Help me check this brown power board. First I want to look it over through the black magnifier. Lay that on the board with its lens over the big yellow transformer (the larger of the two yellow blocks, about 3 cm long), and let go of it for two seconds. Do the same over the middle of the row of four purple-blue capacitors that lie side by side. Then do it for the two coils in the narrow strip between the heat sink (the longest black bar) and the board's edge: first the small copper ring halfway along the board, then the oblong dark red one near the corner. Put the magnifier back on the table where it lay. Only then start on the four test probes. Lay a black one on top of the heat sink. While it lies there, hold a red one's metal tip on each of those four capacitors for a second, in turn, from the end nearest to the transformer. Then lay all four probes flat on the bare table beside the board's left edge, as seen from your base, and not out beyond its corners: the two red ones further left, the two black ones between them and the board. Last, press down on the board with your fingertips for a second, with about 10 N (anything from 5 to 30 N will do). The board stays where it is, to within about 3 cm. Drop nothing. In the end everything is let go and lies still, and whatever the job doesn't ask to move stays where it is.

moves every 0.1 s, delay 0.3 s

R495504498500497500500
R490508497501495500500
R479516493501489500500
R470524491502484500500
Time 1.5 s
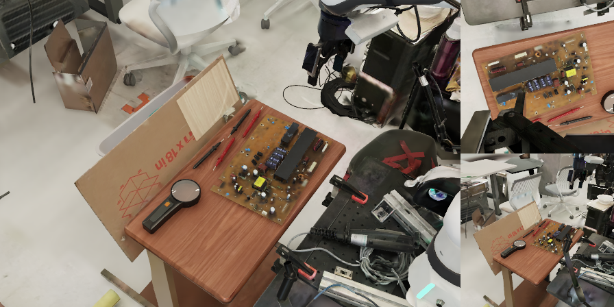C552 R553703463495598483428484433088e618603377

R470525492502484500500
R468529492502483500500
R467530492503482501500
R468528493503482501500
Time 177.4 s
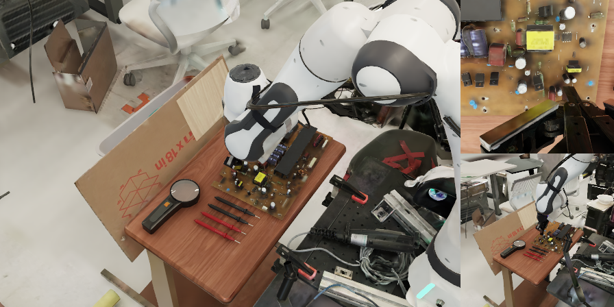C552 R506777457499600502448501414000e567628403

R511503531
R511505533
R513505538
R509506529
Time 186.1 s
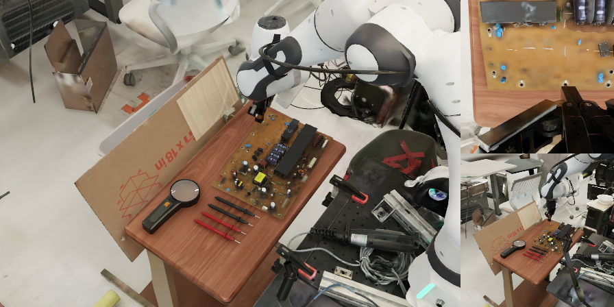C552 R520774498497600502450500413008e572635419

R505455443498501497540
R507454444498502497540
R508454443498502497536
R507454443499502496526
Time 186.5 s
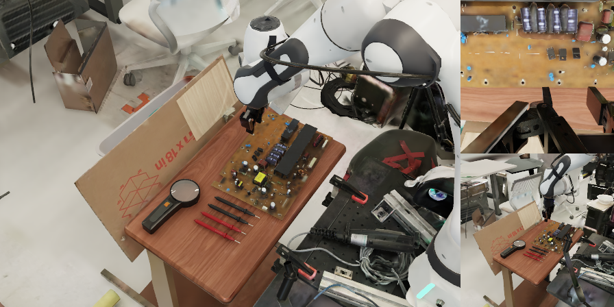C552 R515763481497600501451500413047e575625409

R505453442499501497517
R507460453499501497507
R511468464499501497500
R515479478500501497500
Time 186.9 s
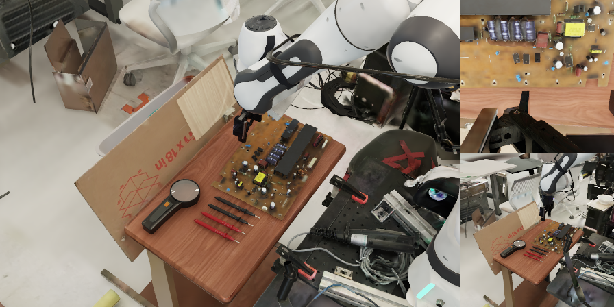C552 R512753467497600500450499413085e580617400

R516486488500501497500
R516490492500501496500
R514491494500501496500
R513491495500501497500
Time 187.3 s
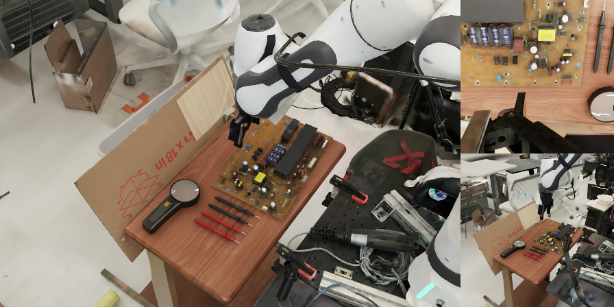C552 R510746458497600500450498413088e585613394

R512490495500501497500
R511490495
R508492497
R505495498
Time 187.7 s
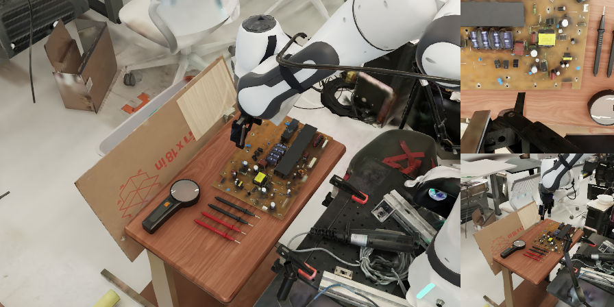C552 R511746457498600500450499413088e586612394

R502499500
hold
R499503501
R499502502
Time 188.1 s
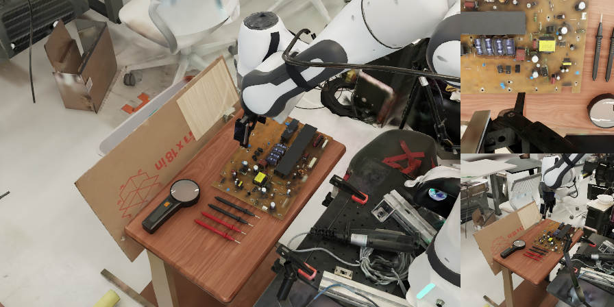C552 R514743456500600500450500414088e588611392

R498502502
R498502502
R498502502
R498502502
R498502502
R498502502
R498502501
R497501502
R497500502
R497500502
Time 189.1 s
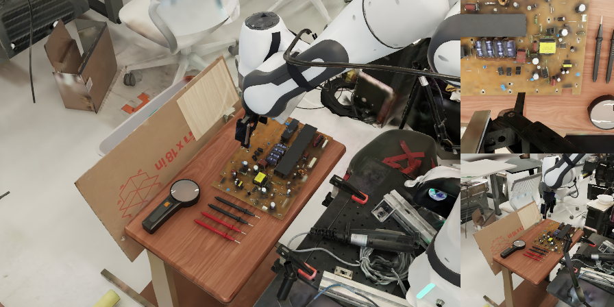C552 R514744456500600500449500414088e589611392

R497500502
R498500501
hold
hold
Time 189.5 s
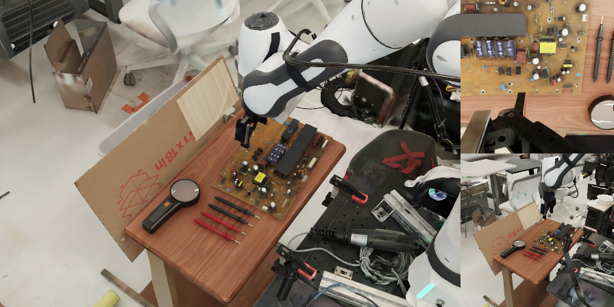C552 R514744456500600500449500414088e588611392

hold
hold
hold
hold
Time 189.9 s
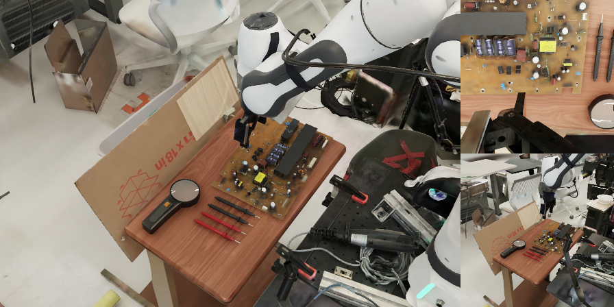C552 R514744456500600500450500414088e588611393

done
